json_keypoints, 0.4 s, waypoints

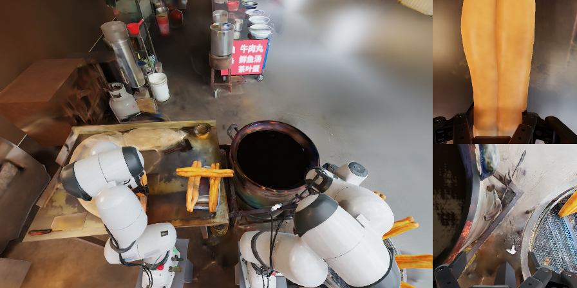R 306 -600 206, 15 -9 -99, -67 -74 -3, 89. L 312 465 34, -15 -5 -99, 29 -96 1, 62. Camera -120 -38 1156, 62 2 -78, 4 -100 0
{"right": {"points": [288.7, -589.8, 323.9, 342.9, -559.9, 207.5, 269.6, -640.5, 203.8]}, "left": {"points": [329.9, 470.9, 152.5, 323.9, 425.2, 34.3, 300.3, 503.9, 33.6]}}

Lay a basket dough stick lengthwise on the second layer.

{"right": {"points": [243.2, -633.5, 318.3, 303.0, -604.3, 204.5, 238.9, -692.7, 200.6]}, "left": {"points": [327.3, 470.6, 168.7, 319.8, 426.4, 50.2, 296.2, 504.5, 50.6]}}
